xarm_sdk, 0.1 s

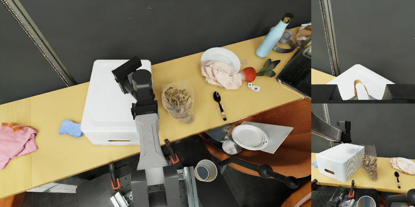R 583 72 241, 86 49 -16, 50 -86 4, 21. Camera 150 0 827, 45 -7 -89, -15 -99 0
arm.set_servo_cartesian([583.4, 72.3, 240.5, 164.6, -80.6, 45.5])
arm.set_gripper_position(243)

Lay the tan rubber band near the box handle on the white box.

arm.set_servo_cartesian([637.5, 62.5, 211.6, 171.7, -80.5, 34.2])
arm.set_gripper_position(223)
